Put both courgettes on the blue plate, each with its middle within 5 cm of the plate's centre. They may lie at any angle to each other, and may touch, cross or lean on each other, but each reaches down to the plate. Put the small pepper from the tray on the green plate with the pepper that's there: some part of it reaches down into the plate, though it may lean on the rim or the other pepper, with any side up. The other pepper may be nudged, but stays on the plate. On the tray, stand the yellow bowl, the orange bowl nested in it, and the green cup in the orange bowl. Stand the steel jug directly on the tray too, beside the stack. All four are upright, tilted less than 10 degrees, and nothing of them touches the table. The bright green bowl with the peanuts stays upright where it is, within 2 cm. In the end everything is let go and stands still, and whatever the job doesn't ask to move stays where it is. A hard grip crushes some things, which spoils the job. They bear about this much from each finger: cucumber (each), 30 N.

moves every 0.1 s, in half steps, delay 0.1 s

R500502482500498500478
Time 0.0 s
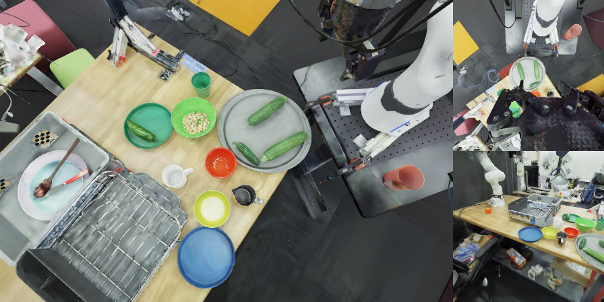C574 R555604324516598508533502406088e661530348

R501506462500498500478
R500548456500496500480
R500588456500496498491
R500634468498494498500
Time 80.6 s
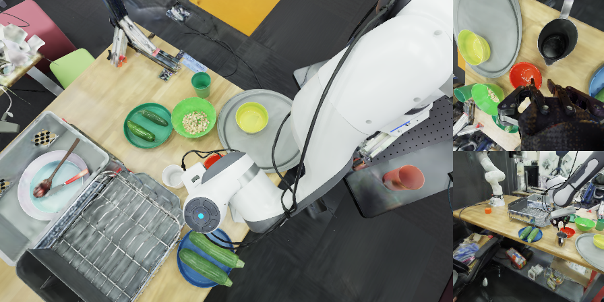C574 R495700277506595529485530406039e574562304

R486538500
R483522496
R483514494
R483514496
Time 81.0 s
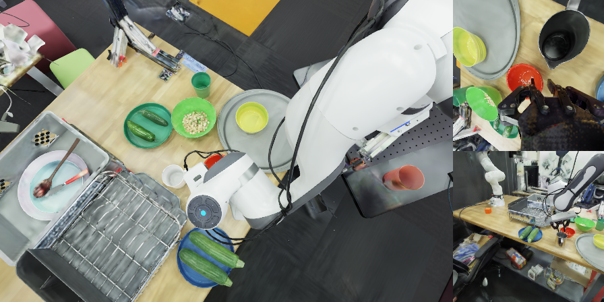C574 R495705278506596529485529405039e573565303

R488512498
R490510499
R494506499
R496502499
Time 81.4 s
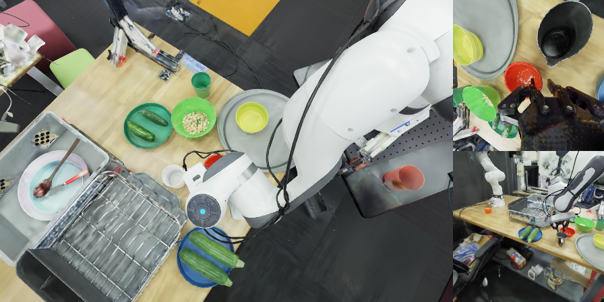C574 R494706278505596528485528405039e572566303

hold
hold
hold
hold
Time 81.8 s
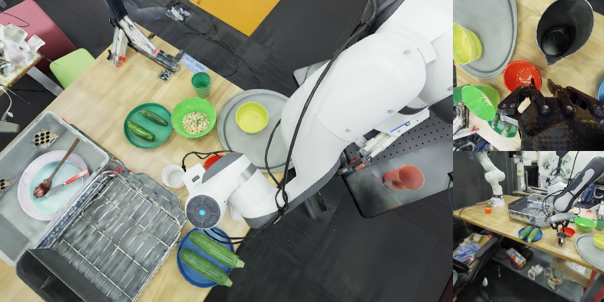C574 R493706278504596528485528405039e572566303

hold
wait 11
R502498500500500498462
R502498500500500498462
R502498500500500500465
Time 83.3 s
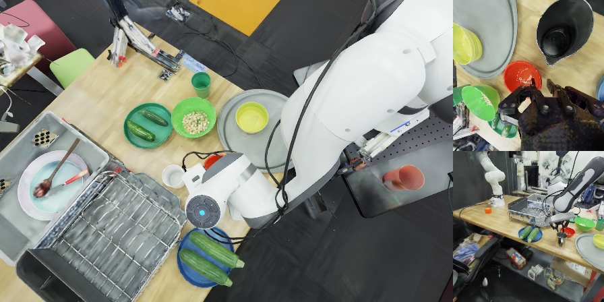C574 R493706278504596528485529405026e572566303

R500498500500500500475
R500498500500500500485
R500498500500500500494
R500482500500500500494
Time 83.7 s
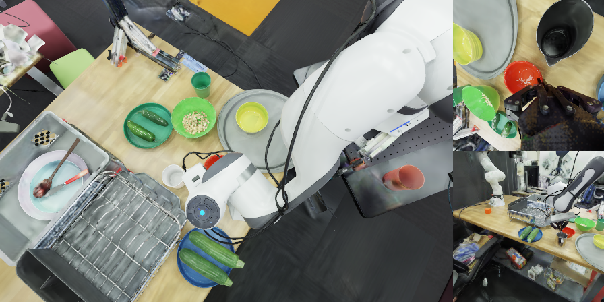C574 R493706278505596528485529405007e572566303

R500466500500500500494
R500442500
R502422500
R504424499
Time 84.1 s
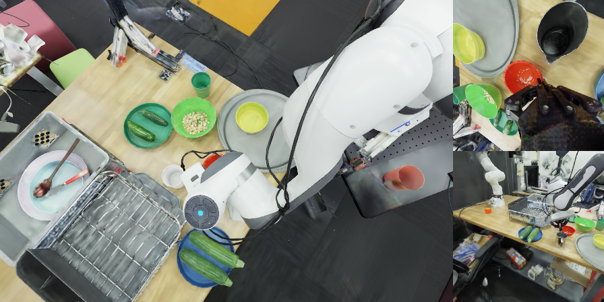C574 R492701278504596529484529406007e573564304

R508432501
R512456502
R514478502
R514494502
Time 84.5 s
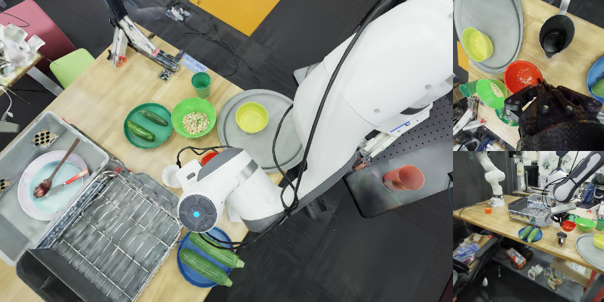C574 R492693277504596529484529406007e576559305

R512500502
R510502503
R506500501
R504498498
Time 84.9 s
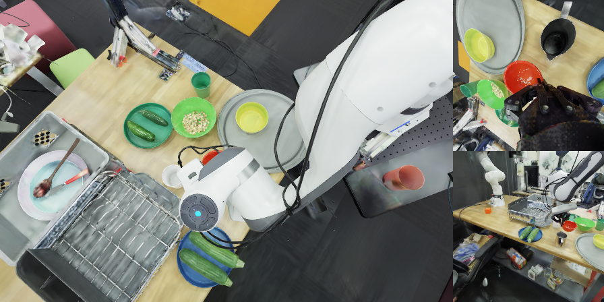C574 R493693278504596529485530406007e576559306

R502496498
R499498496
hold
hold
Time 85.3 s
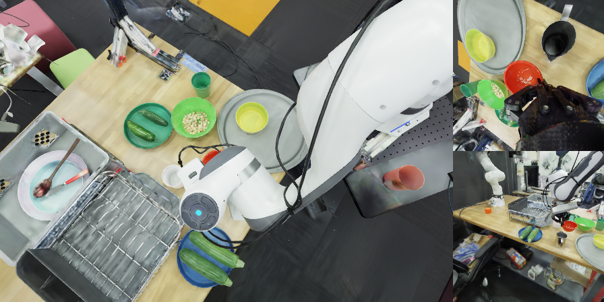C574 R494692278505596529486529405007e576558306

hold
hold
hold
hold
hold
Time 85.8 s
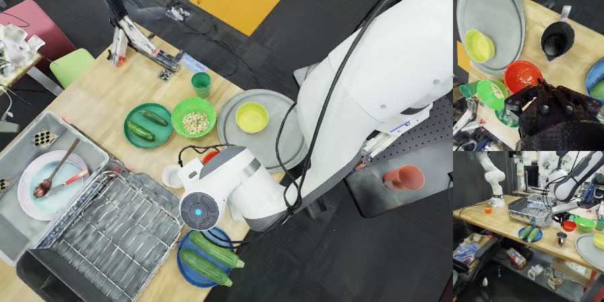C574 R494692278505596528485529405007e576558306

R503484510500502500494
R509468521500506500494
R527454557500514500494
R546446591500520500494
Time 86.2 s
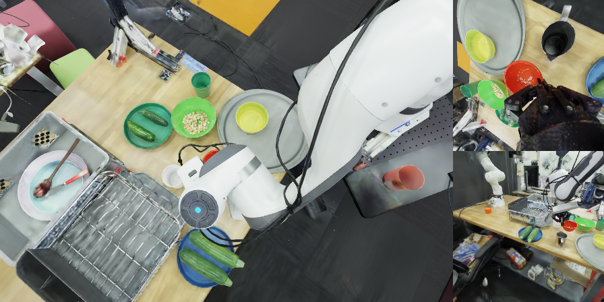C574 R494691279505596528484528405007e577556307

R569454630500526500494
R584464653500532500494
R595478663498534502494
R599488663498536502494
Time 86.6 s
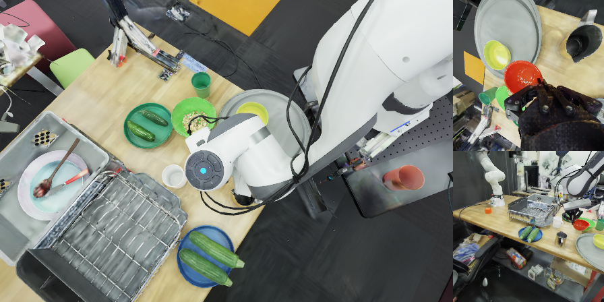C574 R500686297509596528474529408007e582548314

R601506657498536502494
R598518651498536502494
R574552609501526504494
R552578574501516504494
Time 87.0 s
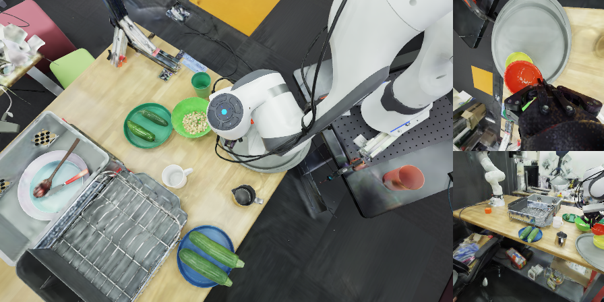C574 R514688322514596525459528413007e587541322

R526582531501508504494
R507578509
R494554501
R488534500
